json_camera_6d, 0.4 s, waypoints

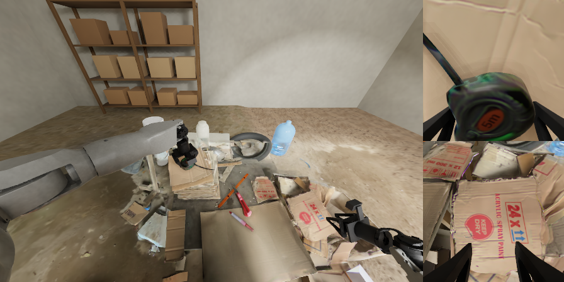R 526 333 579, -19 9 98, 97 -15 21, 45. L -134 115 729, 4 79 61, -85 35 -39, 78. Base. Camera 727, 0 -81 -58
{"right": {"position": [0.526, 0.333, 0.579], "rotation": [-0.165, -0.985, 0.058, 0.967, -0.150, 0.206], "gripper": 0.045}, "left": {"position": [-0.134, 0.115, 0.729], "rotation": [0.524, 0.503, -0.687, -0.850, 0.351, -0.392], "gripper": 0.078}, "base": [0.000, 0.000, 0.000]}

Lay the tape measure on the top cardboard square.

{"right": {"position": [0.527, 0.332, 0.579], "rotation": [-0.167, -0.984, 0.058, 0.967, -0.152, 0.206], "gripper": 0.046}, "left": {"position": [-0.135, 0.112, 0.732], "rotation": [0.522, 0.513, -0.681, -0.852, 0.351, -0.389], "gripper": 0.037}, "base": [0.000, 0.000, 0.000]}
